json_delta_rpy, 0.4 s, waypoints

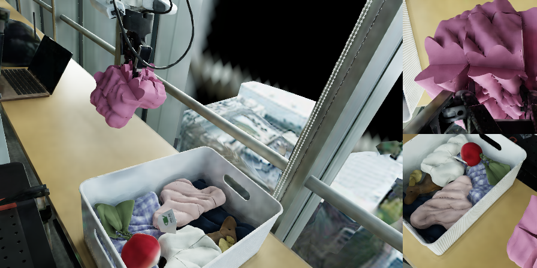R 592 229 316, 0 1 -100, 3 100 1, 47. Camera 293 -411 554, 61 63 -48, 78 -58 22

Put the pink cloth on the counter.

{"arm": {"position": {"x": -35.2, "y": 154.2, "z": -73.5}, "rotation": {"roll": -0.6, "pitch": 0.2, "yaw": -3.6}, "grip": 0.09}}
